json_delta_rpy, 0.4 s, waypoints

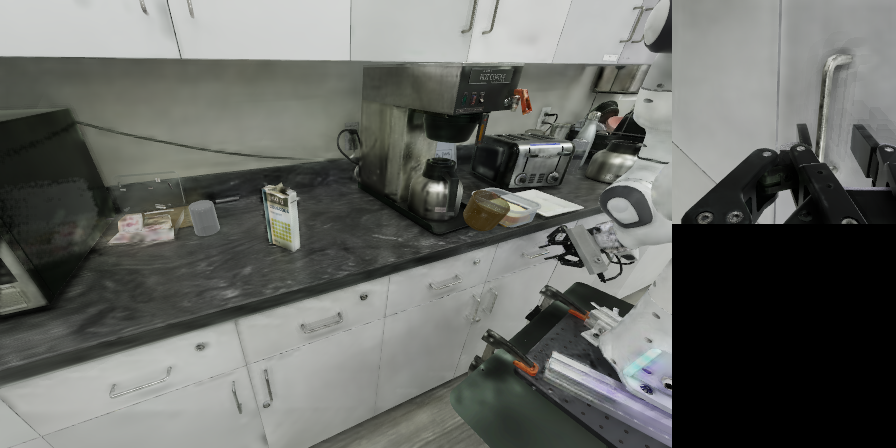R 368 301 89, 12 68 -72, 11 71 69, 36. Camera -636 45 619, 47 74 -48, 84 -54 -1

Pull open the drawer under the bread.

{"arm": {"position": {"x": 0.2, "y": 13.2, "z": -17.1}, "rotation": {"roll": -1.0, "pitch": 0.5, "yaw": -1.2}}}
